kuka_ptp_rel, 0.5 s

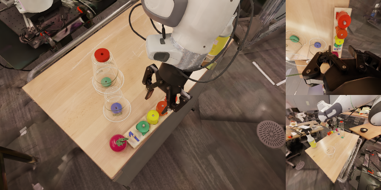R joints 18 62 -33 -53 8 109 91, 776 -67 95, -5 -37 -93, 100 -5 -3, 62. Camera 897 -267 601, -30 34 -89, 74 67 1

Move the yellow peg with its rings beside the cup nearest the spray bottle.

PTP_REL {A1 -0.24, A2 0.52, A3 0.17, A4 0.04, A5 0.19, A6 0.31, A7 0.02}
GRIP(61.7)
